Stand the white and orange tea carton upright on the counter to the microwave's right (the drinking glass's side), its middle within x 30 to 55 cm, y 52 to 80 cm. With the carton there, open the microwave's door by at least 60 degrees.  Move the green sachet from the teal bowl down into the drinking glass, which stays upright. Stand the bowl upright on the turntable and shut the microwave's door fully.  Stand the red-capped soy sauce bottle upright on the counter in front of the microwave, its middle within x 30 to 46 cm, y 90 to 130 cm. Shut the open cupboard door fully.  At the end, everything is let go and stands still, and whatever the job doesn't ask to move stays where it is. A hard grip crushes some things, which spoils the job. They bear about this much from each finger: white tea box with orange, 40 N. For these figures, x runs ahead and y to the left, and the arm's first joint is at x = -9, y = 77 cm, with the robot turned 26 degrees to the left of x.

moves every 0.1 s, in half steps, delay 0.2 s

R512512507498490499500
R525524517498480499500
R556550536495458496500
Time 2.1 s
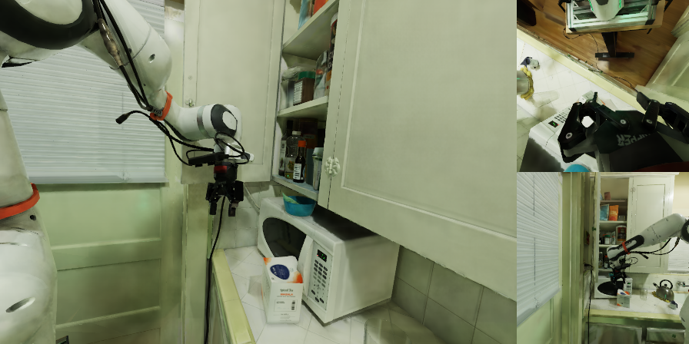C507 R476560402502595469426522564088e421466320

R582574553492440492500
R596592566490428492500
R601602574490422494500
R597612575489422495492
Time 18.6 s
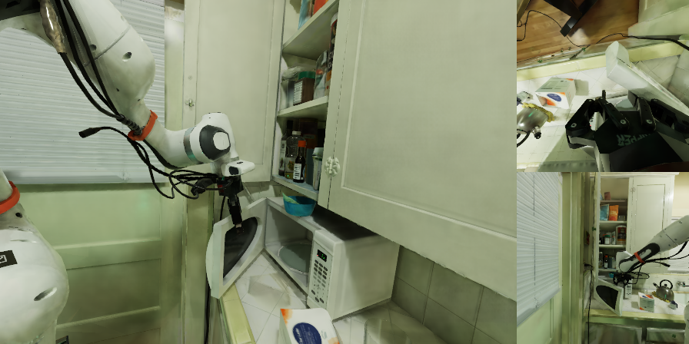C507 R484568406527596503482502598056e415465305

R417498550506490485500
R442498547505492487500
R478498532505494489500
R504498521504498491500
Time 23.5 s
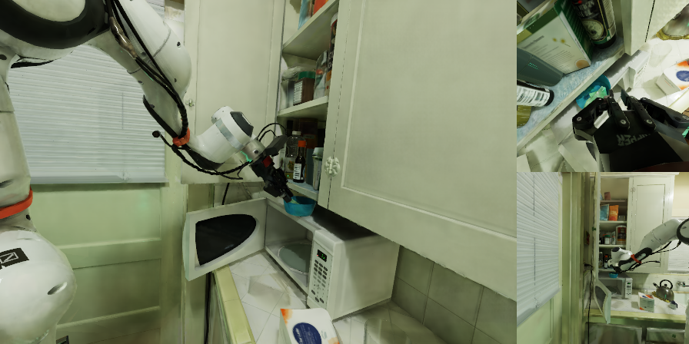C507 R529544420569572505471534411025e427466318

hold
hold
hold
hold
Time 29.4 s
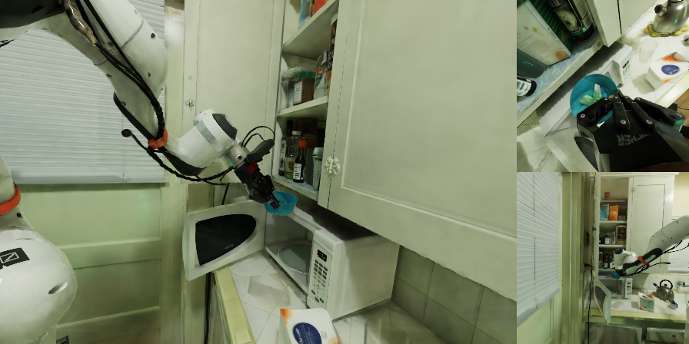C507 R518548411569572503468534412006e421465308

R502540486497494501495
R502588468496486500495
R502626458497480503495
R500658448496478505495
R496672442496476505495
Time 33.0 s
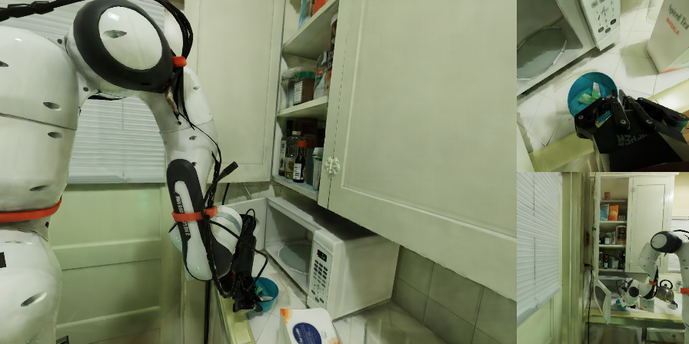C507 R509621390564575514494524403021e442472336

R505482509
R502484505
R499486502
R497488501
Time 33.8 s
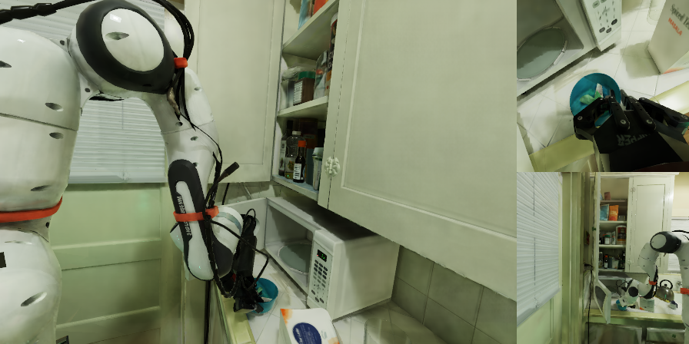C507 R510619391565574515494525403021e442472336

R474462489503506503500
R468446489506512502500
R472444490523540507506
R478448491539564510506
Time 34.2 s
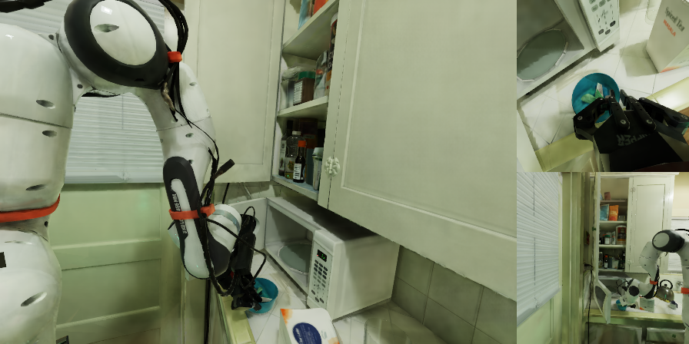C507 R508616391564575515491527404021e439471332

R487462495557592513511
R495474496569610516505
R499484497574622515508
R503490497574628515500
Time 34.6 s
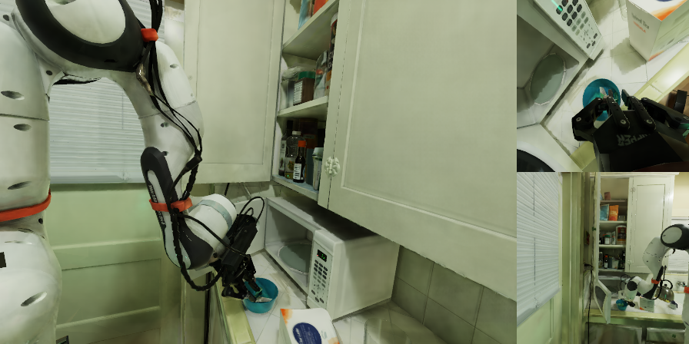C507 R505609391563577509453547426032e434468327

R506492500574632515500
R509492504573632513500
R511494505571634512500
R510496506569636511500
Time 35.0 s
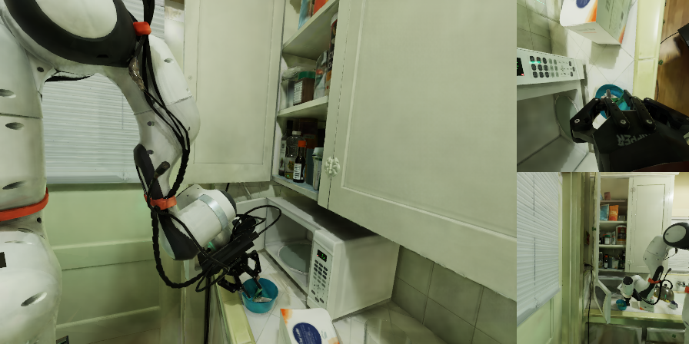C507 R505607391557582501418557493036e433467325

R510498506565636511500
R510500508563638511500
R510504508558640511500
R509508510556640512500
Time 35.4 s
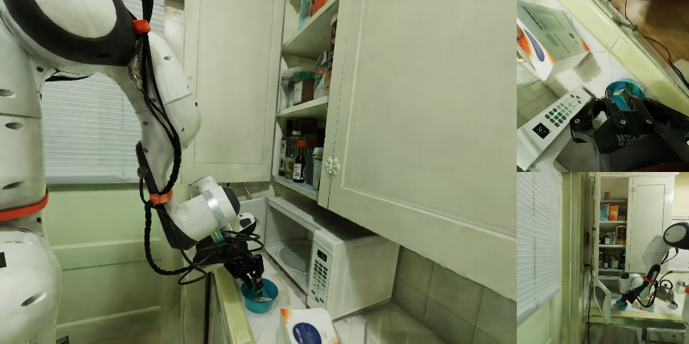C507 R506605393549587497436538566036e433467325

R508512512552642515500
R507518514547644517500
R507522516543646518500
R506526518537646520500
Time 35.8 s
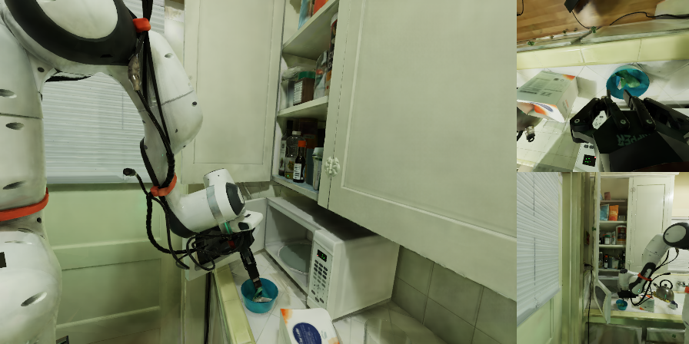C507 R507604395538593496497506600036e434468326

R504530521530648521500
R502532522525648523500
R502534527519646523500
R499536528513642525500
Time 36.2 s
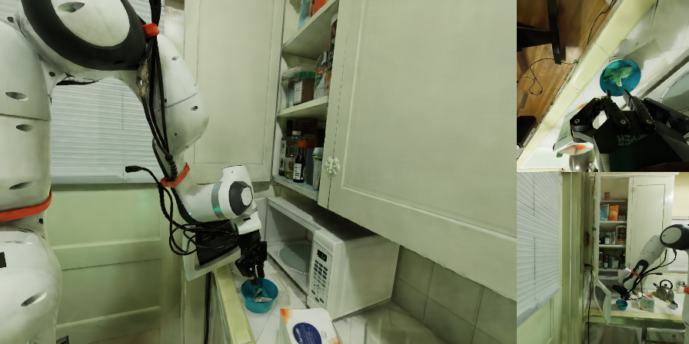C507 R507604398524597495567488573036e436469329

R498534525508614523500
R496532520503588519500
R495530511498554514500
R495526502495530511500
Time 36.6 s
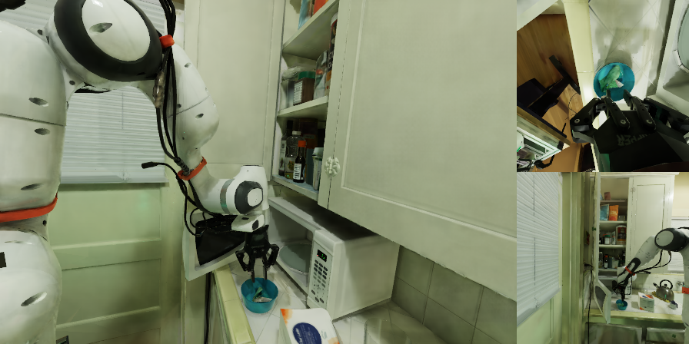C507 R508606402511599495598491519036e439471333

R493522497492514508500
R493520497492508508500
R491518496492506508500
R491518496492504508500
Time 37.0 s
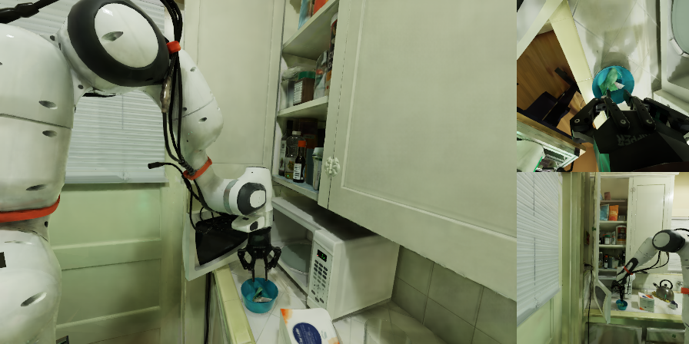C507 R508607403509599495599492508036e440472335

R494518500493502506500
R495514502496502505500
R497508503
hold
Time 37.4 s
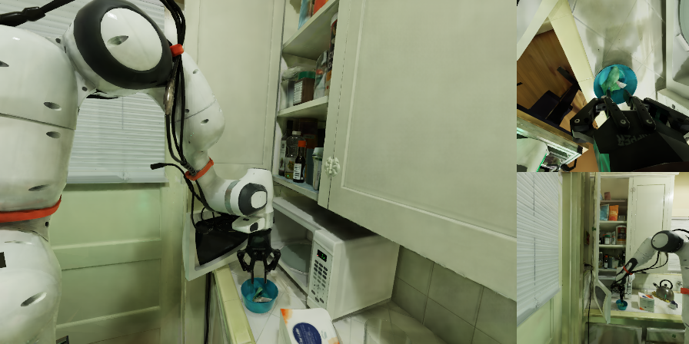C507 R507609402506600492600495507036e441472336

hold
R498496499
R498496499
R498496499
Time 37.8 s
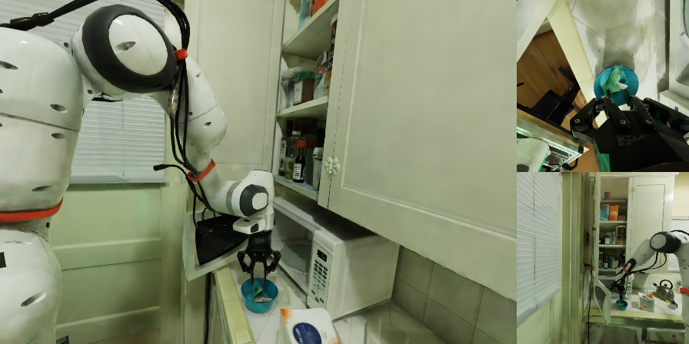C507 R507609403505600492600495506036e442473338

R498496499
R499496497
R499496497
R499496497
R499496497
R500502506497502503500
R501508513492504508500
R508522534487510516500
R515536554480514522500
R520552551483514521500
R521566543485510515500
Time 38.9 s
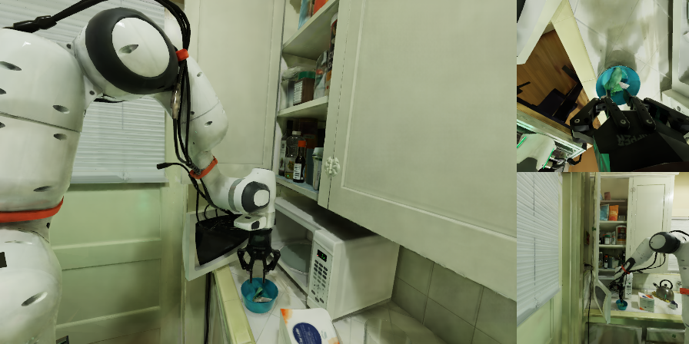C507 R506609404498599487600502502036e444475340

R518574525490506509500
R513570510494504504500
R507560503
R506552500
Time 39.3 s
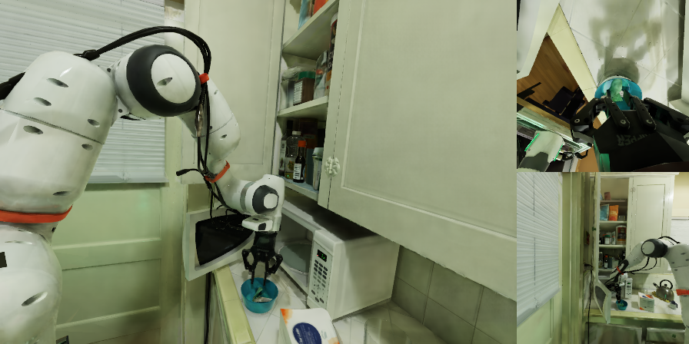C507 R507616409491598481600509499036e449480348

R509542504
R512536507
R514528508
R514524508
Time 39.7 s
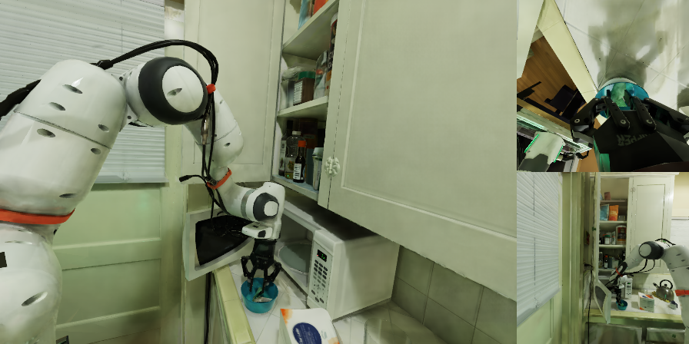C507 R506621407489597479599511498036e451483350

R513520510
R513520510
R513520510
R514520508
R512518507503502497464
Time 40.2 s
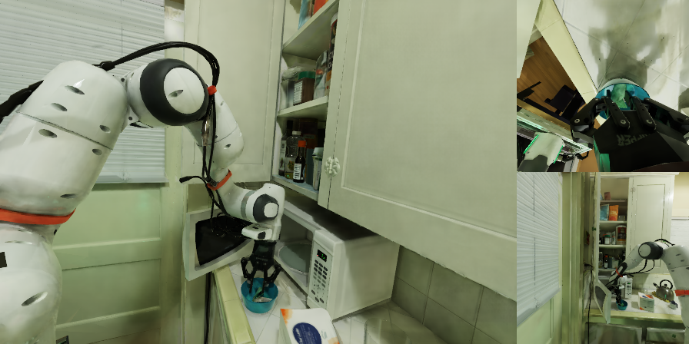C507 R506621408490597479599510498036e452483351

R509514504501500498464
R506508500500500500467
R504502500500500500477
R503500497500500500486
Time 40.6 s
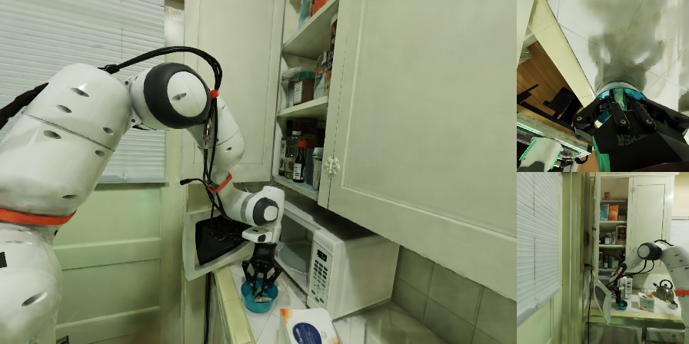C507 R507624409491598481600509498015e452484352

R500502494500500500495
R500502496
hold
hold
